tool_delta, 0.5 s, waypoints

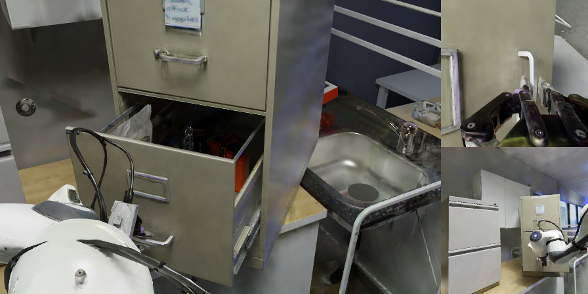R -156 618 681, 48 62 62, -23 78 -59, 13. Camera 839, 0 51 86, 100 0 0

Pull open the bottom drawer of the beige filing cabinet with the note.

R522558430498499500488
